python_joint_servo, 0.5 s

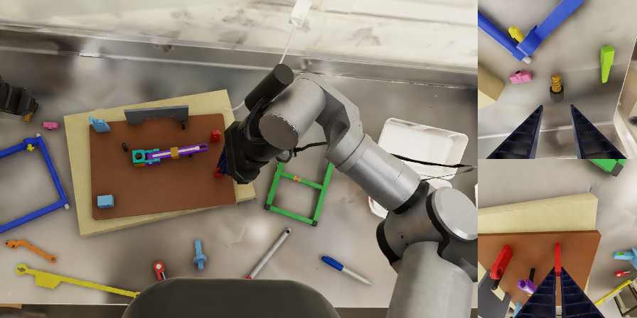R joints -68 -45 52 -89 -84 81 44, 391 -60 90, -4 26 -96, -99 -16 0, 8. L joints -63 64 -61 -60 87 57 -89, 531 377 51, 27 -5 -96, 19 98 1, 40. Camera 142 10 878, 32 -13 -94, 1 -99 14
right.servo_j([-1.184, -0.778, 0.903, -1.549, -1.464, 1.409, 0.771])
right.gripper.move(0.008)
left.servo_j([-1.097, 1.120, -1.063, -1.049, 1.526, 0.989, -1.558])
left.gripper.move(0.040)

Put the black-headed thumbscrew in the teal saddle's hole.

right.gripper.move(0.000)
left.servo_j([-1.087, 1.086, -1.067, -1.006, 1.518, 0.959, -1.564])
left.gripper.move(0.036)
